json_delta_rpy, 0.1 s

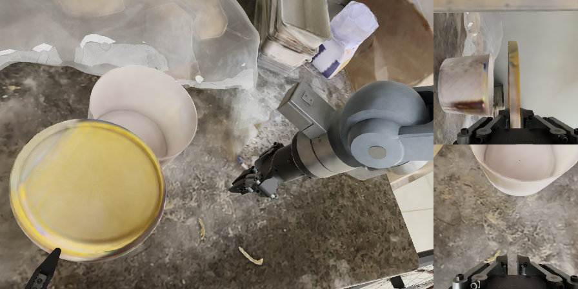R 375 -146 137, 14 13 -98, 74 -68 1, 12. L 281 148 188, 84 -54 1, -1 0 100, 14. Camera 162 200 708, 41 -46 -79, -21 -89 41

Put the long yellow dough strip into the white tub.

{"right": {"position": {"x": -3.4, "y": -2.2, "z": -3.0}, "rotation": {"roll": -0.4, "pitch": 0.4, "yaw": -0.1}, "grip": 0.14}, "left": {"position": {"x": -2.3, "y": 1.9, "z": -2.3}, "rotation": {"roll": 0.0, "pitch": 0.2, "yaw": 0.1}, "grip": 0.00}}
